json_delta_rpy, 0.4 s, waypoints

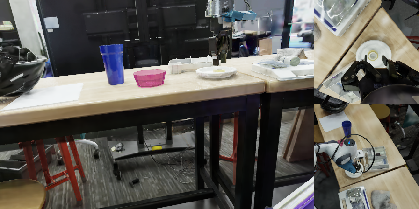R 489 -46 53, 1 0 -100, -30 95 0, 59. Camera -78 578 173, 82 -48 -32, -53 -85 -8

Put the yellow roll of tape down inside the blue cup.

{"arm": {"position": {"x": 5.0, "y": -0.2, "z": -29.9}, "rotation": {"roll": 0.1, "pitch": 0.1, "yaw": 0.0}}}
